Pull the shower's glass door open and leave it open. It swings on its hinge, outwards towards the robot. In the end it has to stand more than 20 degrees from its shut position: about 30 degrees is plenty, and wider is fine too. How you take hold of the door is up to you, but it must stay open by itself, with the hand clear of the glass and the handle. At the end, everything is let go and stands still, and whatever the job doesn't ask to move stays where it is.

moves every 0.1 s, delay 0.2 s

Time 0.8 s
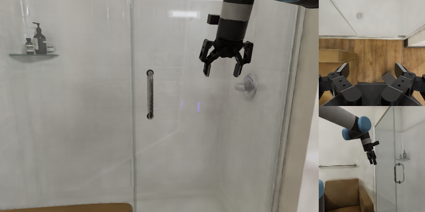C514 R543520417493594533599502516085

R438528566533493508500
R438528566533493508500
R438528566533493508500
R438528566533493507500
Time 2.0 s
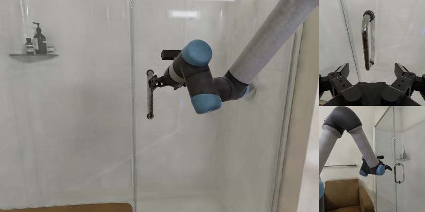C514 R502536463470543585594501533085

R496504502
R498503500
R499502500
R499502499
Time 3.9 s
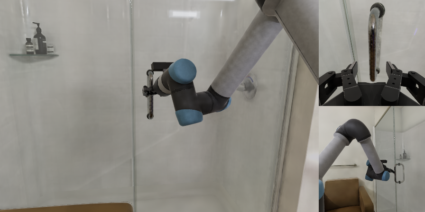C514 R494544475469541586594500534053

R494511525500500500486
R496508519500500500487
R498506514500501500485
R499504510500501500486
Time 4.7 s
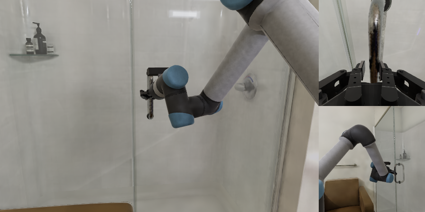C514 R491549483469540586594500533024

R505499501500500500479
R507498499500500500480
R506498499500500500482
R506498499500500500482
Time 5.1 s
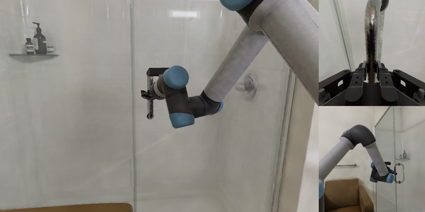C514 R492549483469540586594500534018

R506498500500500500482
R505498501
R505498502
R505498502
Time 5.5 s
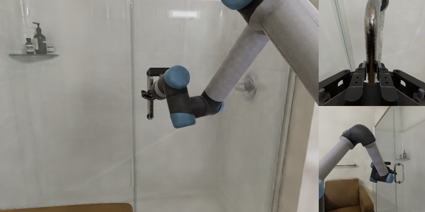C514 R492549483469541586594500534018

R505498502
R505498502
R505498502
R505498502
R505498502
R505498502
R505498502
R506498500
R506498498
R508498492
R509498487
R511498479
R513498473
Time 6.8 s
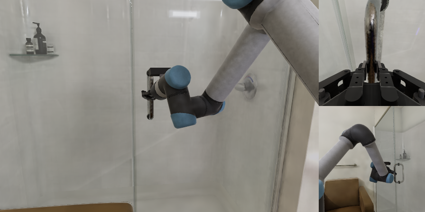C514 R492549481468541586594500535018

R516497464
R519497457
R522497450
R525497445
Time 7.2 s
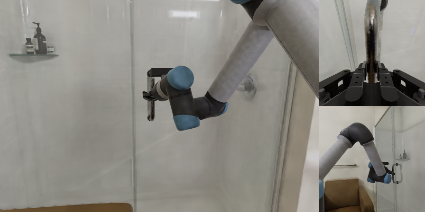C514 R494549474468541586594500535018

R528497442
R530497440
R532497440
R534497440
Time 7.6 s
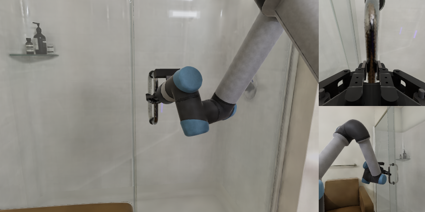C514 R499548458468541585594500535018

R535497441
R537497441
R539497442
R540497443
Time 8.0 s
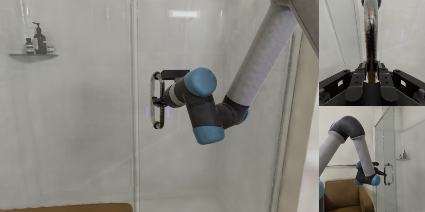C514 R506548443468541585594500535018

R542497444
R543497445
R545497446
R546497447
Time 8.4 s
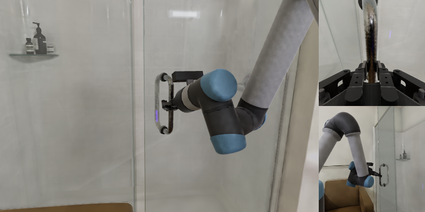C514 R513548431468541585594500535018

R546498451
R545498454
R541498461
R537498467
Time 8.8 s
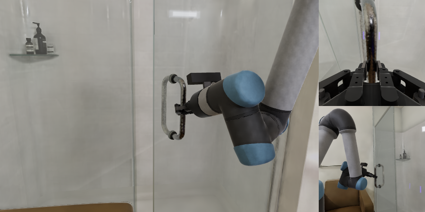C514 R522547418467541585593500536018

R530498475
R525498482
R519499489
R514499495
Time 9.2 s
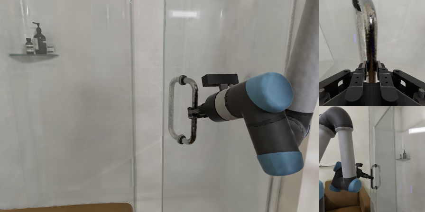C514 R530547409467541585593500536018

R510499498
R508499501
R507499502
R507499502
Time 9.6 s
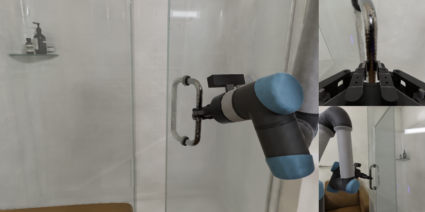C514 R531547408467541585593500536018

R507499502
R507499502
R507499502
R507499502
R507499502
R507499503
R506499503
R506499503
R507499502500503500533
R507499502500503500533
R507498501500503500533
R507498501500503500533
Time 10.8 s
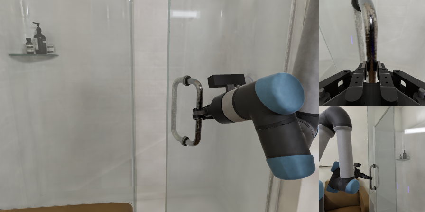C514 R531547408467541585593500536018

R506498500500502500526
R505497499500501500511
R506495493
R507492487
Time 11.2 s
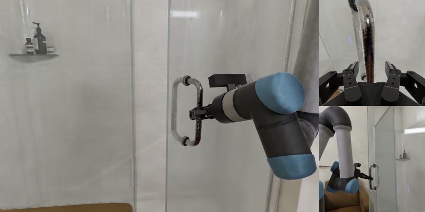C514 R532547408469541586594500534051

R510488478
R513485470
R515482465
R516481462
